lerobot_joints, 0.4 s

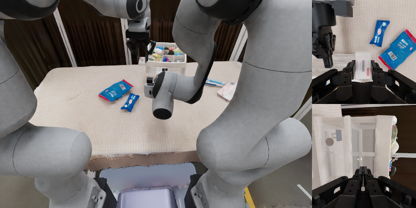R joints 7 15 22 -151 -144 107 31, 535 -93 162, 99 -11 -13, 13 -2 99, 1. L joints -5 6 -19 -116 2 121 116, 520 19 263, -1 1 -100, 11 99 0, 28. Camera -208 -22 695, 70 -2 -72, -4 -100 0
{"right_j1.pos": 7.1, "right_j2.pos": 14.6, "right_j3.pos": 21.7, "right_j4.pos": -151.0, "right_j5.pos": -143.8, "right_j6.pos": 107.1, "right_j7.pos": 31.4, "right_grip.pos": 2, "left_j1.pos": -5.3, "left_j2.pos": 5.7, "left_j3.pos": -19.1, "left_j4.pos": -116.1, "left_j5.pos": 2.3, "left_j6.pos": 121.2, "left_j7.pos": 115.7, "left_grip.pos": 33}

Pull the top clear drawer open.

{"right_j1.pos": 7.1, "right_j2.pos": 14.6, "right_j3.pos": 21.7, "right_j4.pos": -151.0, "right_j5.pos": -143.8, "right_j6.pos": 107.1, "right_j7.pos": 31.4, "right_grip.pos": 0, "left_j1.pos": -4.6, "left_j2.pos": 4.6, "left_j3.pos": -19.5, "left_j4.pos": -116.9, "left_j5.pos": 1.7, "left_j6.pos": 121.0, "left_j7.pos": 116.3, "left_grip.pos": 0}
